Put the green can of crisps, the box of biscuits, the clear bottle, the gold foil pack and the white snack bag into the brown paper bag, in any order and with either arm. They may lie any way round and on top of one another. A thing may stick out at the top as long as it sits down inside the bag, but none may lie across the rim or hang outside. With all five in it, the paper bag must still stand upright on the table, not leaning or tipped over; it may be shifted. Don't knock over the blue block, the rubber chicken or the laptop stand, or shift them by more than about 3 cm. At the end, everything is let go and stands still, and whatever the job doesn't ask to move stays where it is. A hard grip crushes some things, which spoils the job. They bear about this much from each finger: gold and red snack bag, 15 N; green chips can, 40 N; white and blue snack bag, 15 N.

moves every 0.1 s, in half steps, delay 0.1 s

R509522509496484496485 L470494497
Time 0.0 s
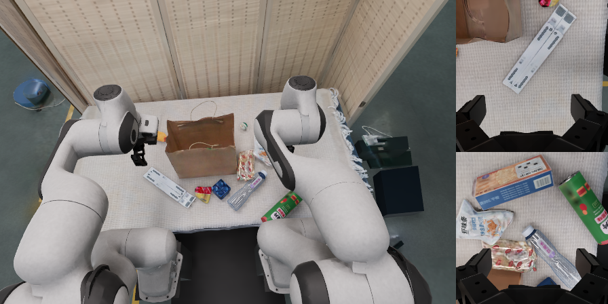C562 R548712366502600498506498400085e552626249 L421711358500600499504499400085e428626240

R521544516495468491485 L440490494
R521546516495470491487 L440490494
R520558518493470491500 L423488491
R520562518491468493500 L415486486
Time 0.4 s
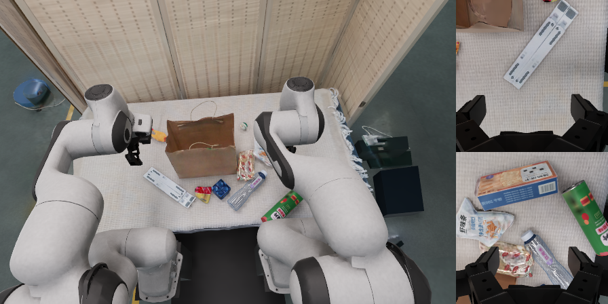C562 R549714367505600498517497401070e552625251 L416710359501600500506500400085e428626240

R522564518491464491500 L403482483
R517552516493472493500 L423486485
R515550513493472493500 L421484485
R513546511493468493500 L417486484496504504500
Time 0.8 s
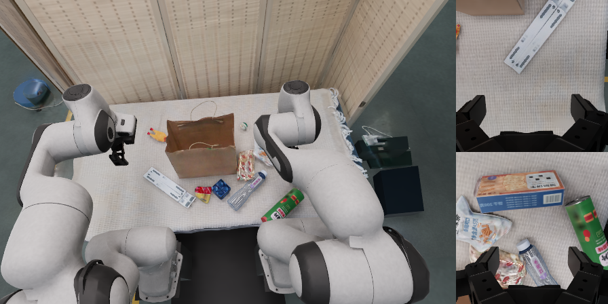C562 R552721369509599496530493405070e552623257 L404708358502600501506501400085e428626240

R513548511493464491500 L405484485496504504500
R509542509495472493500 L421488487494504501500
R507538507493472493500 L419490488494504501500
R507534507493468493500 L413492490492504503500
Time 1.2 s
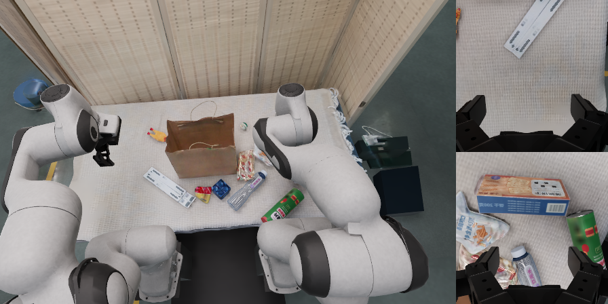C562 R554726370514599495544490411070e553621261 L392704356502600503506503400085e428626240

R509534507493464491500 L402492491492504503500
R508530505495472493500 L418494492492504501500
R508534505493464491500 L444500495492504501500
R508538505491456489500 L468504497490504503500
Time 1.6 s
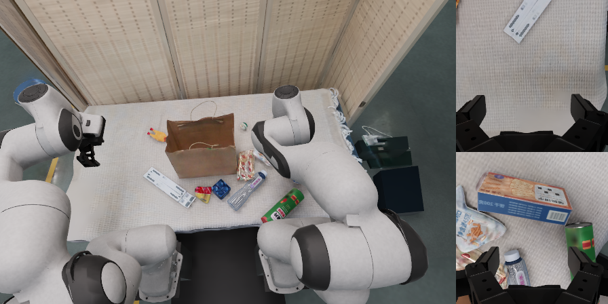C562 R555728371518598495555486418070e553621263 L382703355501600504506503400085e427626242

R509544507489448487500 L484506499490504503500
R507548507489446487500 L488506497492504503500
R507548507487444487500 L490504497492504503500
R507548507487444487500 L490504497492504503500
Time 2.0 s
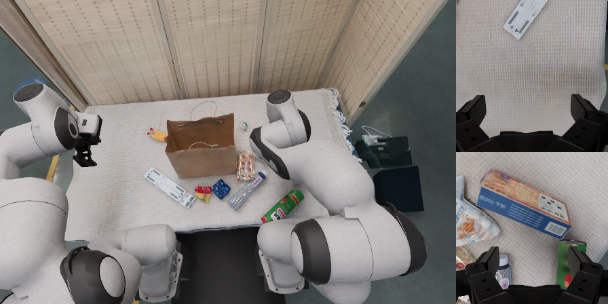C562 R556732372525597496572479434070e553620266 L380703355501600503506502400085e427625244

R507548507487442487500 L492502499494504501500
R505548507487442487500 L494502501
R506548505487442487500 L496502502
R504548502487442487500
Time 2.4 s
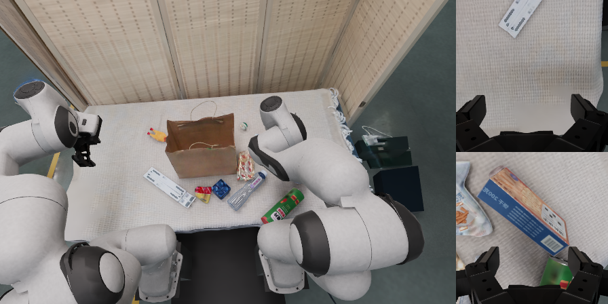C562 R557738373533594500587469461070e553619270 L379703355501600500504500400085e427624245

R504546502487444487500
R504546502487444487500
R502546502487444487500
R502548502487442487500
